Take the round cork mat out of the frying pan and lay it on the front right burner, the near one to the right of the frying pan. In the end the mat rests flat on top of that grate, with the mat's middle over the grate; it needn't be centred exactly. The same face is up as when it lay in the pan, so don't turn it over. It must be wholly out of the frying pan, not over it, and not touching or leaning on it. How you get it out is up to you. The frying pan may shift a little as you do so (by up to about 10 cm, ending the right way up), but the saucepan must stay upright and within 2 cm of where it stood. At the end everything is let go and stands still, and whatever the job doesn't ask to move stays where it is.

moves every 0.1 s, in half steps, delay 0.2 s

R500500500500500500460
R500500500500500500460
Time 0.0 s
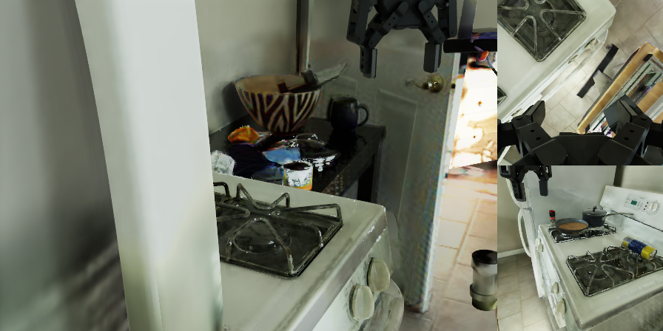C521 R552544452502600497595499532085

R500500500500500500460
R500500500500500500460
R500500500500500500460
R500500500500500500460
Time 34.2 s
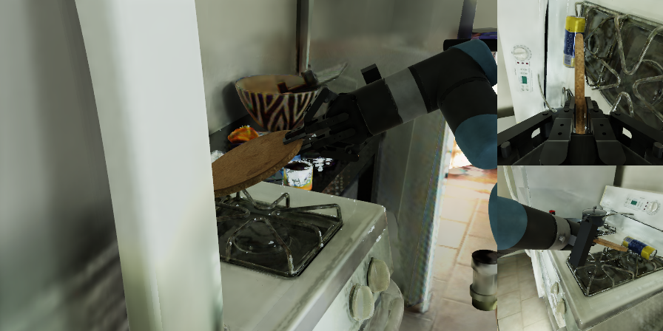C521 R520577481410544507544590497010

R500518503
R502518501
R502514501
R502514501
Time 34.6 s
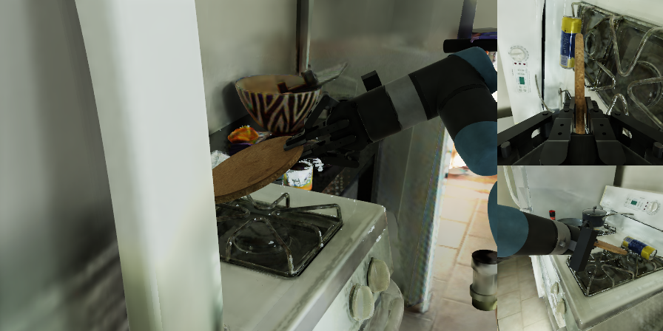C521 R520580481410544507544590497010

R502512501
R502512501
R502510501
R502510501
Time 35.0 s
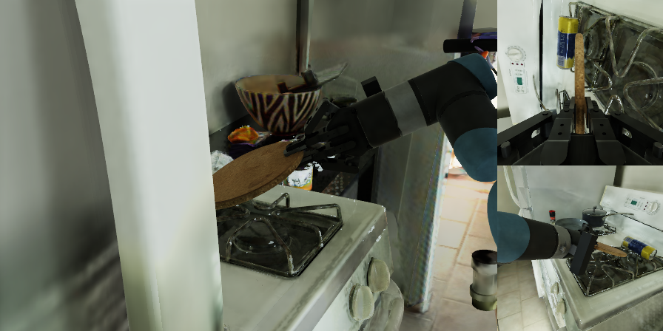C521 R520582481410544507544590497010

R500508500
R500508500
R500506500
R500506500
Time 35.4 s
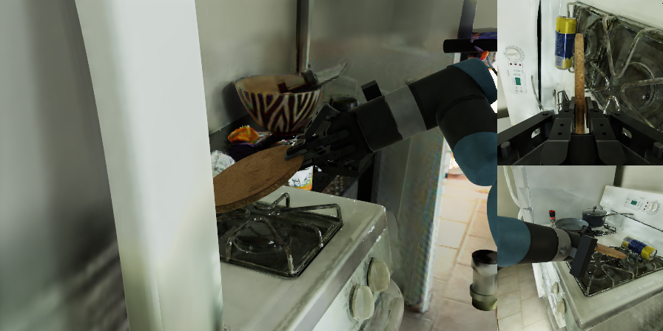C521 R520583481410544507544590497010

R500506500
R502506501
R502506501
R500506500
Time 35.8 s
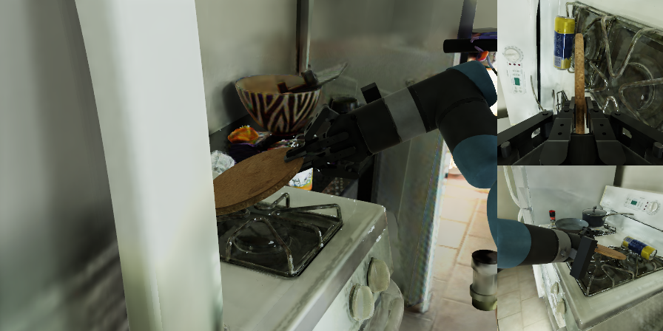C521 R520584482410544507544590497010

R500508500
R500508500
R500506500
R500506500
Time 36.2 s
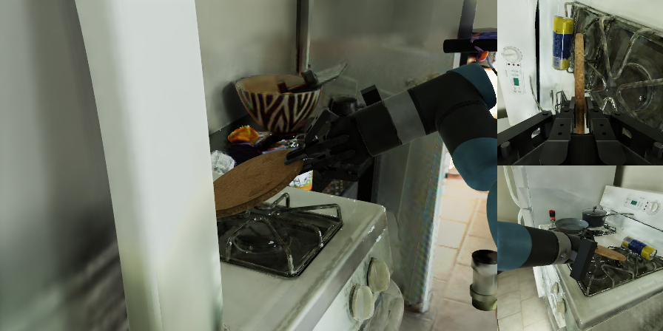C521 R520585482410544507544590497010

R500504500
hold
hold
hold
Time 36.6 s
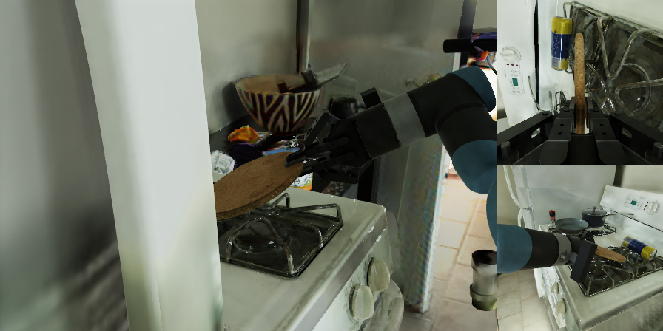C521 R520586482410544507544590497010

hold
R500506500500498500518
R501512498500498500518
R506522499500498500530
R508528499500500500520
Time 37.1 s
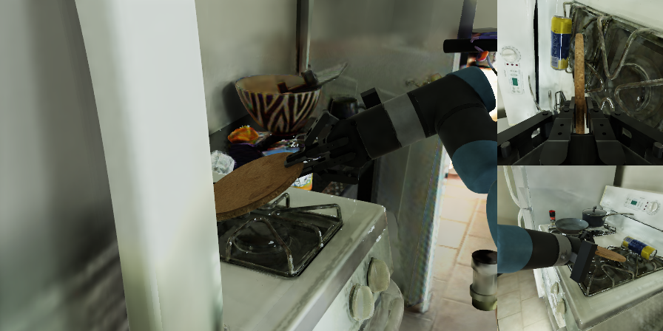C521 R520587482410544506544590497020

R507522500500500500510
R506524499500500500511
R506526502500500500511
R504526501500500500510
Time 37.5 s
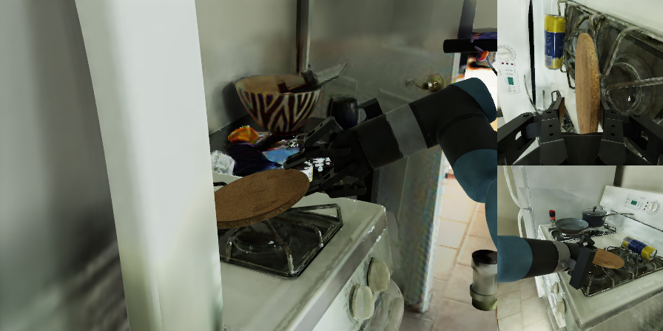C521 R521591481410544506544590497041

R504526501
R503528500
R503524500
R502520501
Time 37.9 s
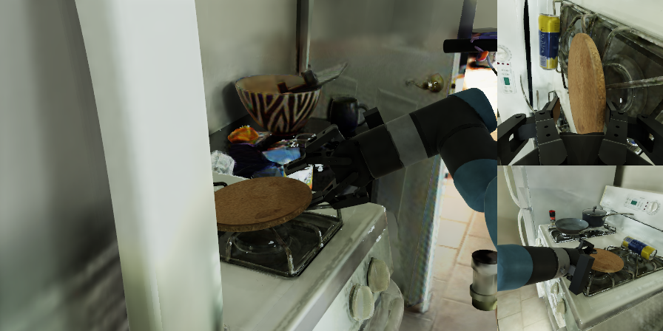C521 R522596482410544506544590497051

R502518501
R513516500
R526508499
R523500500
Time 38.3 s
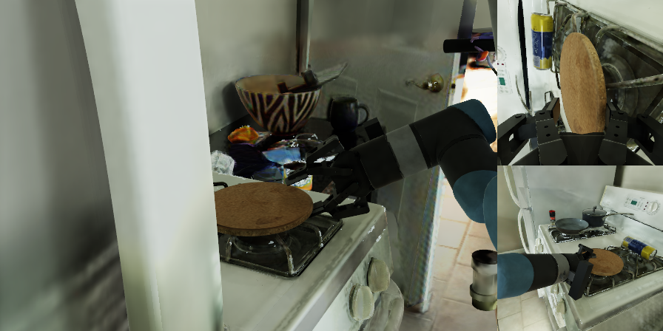C521 R523600481410544506544590497051

R523498500500500497500
R523496500499500494500
R533496500500500493500
R523496500
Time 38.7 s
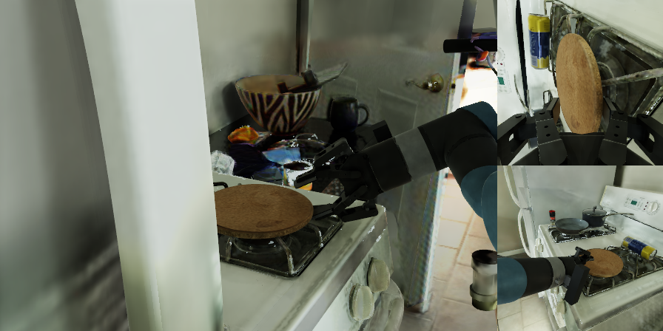C521 R527600481411545506545589496051

R526460499500500483534
R531422499499500469534
R526386499499500462532
R510382500500500467521
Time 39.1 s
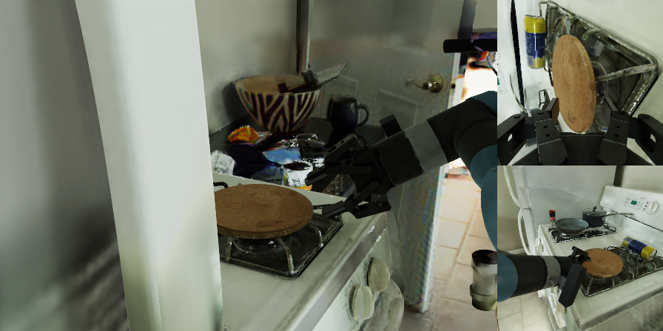C521 R532594481416554505554584496065

R496422502502500481509
R499464502502500491500
hold
hold
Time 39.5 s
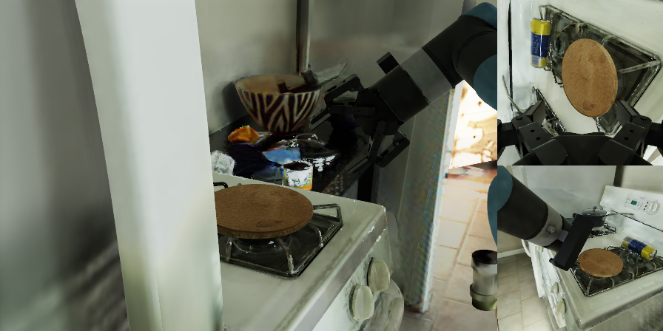C521 R533579481425566505565576496085

hold
hold
hold
hold
